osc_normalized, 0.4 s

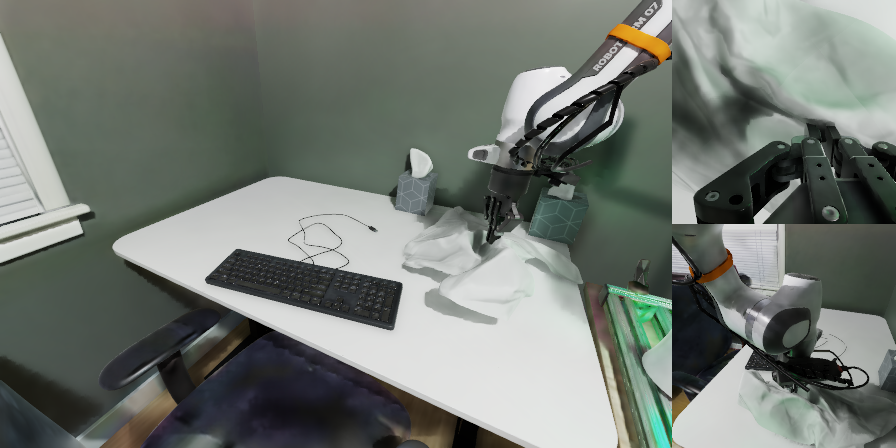R 322 -166 120, 1 2 -100, -52 85 1, 10. Camera 305 544 456, 48 -76 -44, -85 -53 0

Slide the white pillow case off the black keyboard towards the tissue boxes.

[0.063, -0.147, -0.263, 0.000, 0.008, -0.007, 0.99]
